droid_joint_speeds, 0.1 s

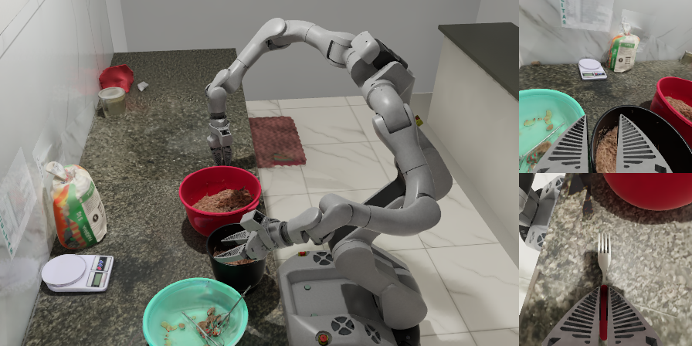R joints 53 -53 -137 -90 25 -7 52, 487 -282 39, -4 13 -99, 96 27 0, 10. L joints 73 46 -38 -116 -41 56 -40, 516 386 205, 72 -41 -56, -39 -91 16, 53. Camera 536 1569 1289, -9 -82 -56, -99 11 0

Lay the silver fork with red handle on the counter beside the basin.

[-0.06, 0.01, -0.01, 0.04, 0.00, 0.01, -0.03, 1.00, -0.04, 0.07, 0.06, 0.11, 0.01, -0.05, -0.09, 0.56]
